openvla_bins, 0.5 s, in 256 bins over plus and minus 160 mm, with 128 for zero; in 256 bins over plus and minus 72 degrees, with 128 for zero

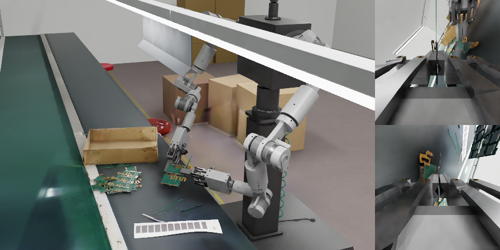R -86 200 1968, -34 81 -48, -25 -57 -78, 2. L -11 194 1814, -86 -18 47, 26 65 71, 2. Camera 917, 0 -94 -34

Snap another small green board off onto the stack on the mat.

128 133 129 128 128 128 0 128 128 128 128 128 128 0
